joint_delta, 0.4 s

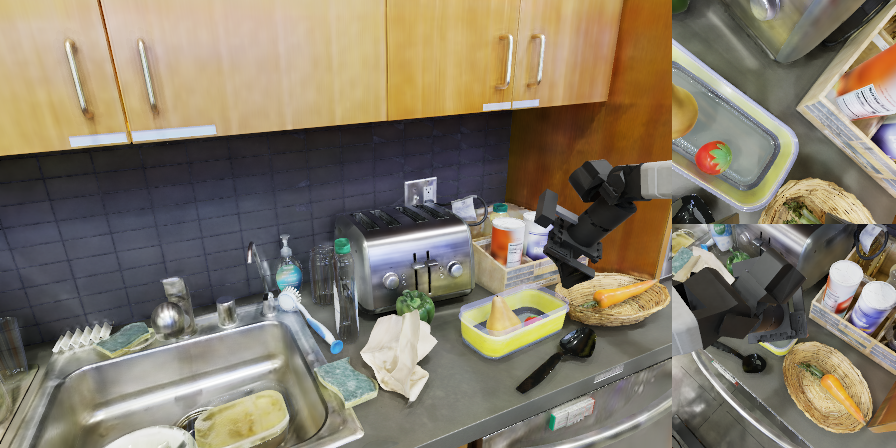R joints -11 124 110 -43 -12 -51, 522 -102 137, 56 10 -82, 59 -74 31, 74. Camera -3 607 532, 89 -32 -33, -36 -93 -6

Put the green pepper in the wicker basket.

R555440437596485667500
